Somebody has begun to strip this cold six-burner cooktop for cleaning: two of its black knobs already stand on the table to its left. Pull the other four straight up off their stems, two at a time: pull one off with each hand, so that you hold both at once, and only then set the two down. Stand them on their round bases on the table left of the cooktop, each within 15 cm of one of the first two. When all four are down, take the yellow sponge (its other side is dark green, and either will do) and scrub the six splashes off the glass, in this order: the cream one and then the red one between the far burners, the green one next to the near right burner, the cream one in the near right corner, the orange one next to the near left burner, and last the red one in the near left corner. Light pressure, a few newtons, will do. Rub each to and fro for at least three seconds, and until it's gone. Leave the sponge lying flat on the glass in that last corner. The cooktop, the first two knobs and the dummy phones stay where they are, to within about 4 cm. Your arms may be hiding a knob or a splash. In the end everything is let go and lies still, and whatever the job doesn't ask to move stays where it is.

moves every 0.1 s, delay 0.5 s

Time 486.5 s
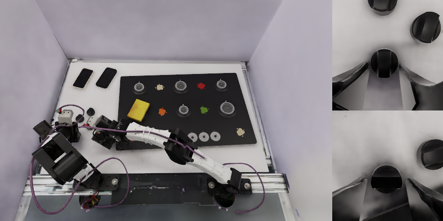C561 R435744347445580524539499592058 L390742352500571570600501500043

R493469505502501504500 L500479500
R497450507502504504500 L499458499
R501435509502508504500 L498440500
R512448512501514502500 L500439493
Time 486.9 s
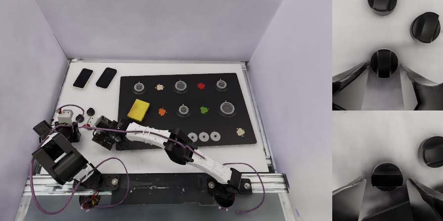C561 R436744347446581524539499592060 L391742352500571570600500500046

R522464516501520500500 L505448485498500498500
R525485515500519497500 L510470481495501495500
R527486519501523498526 L511475477494501495500
R525479524504525502526 L510471476495502496500
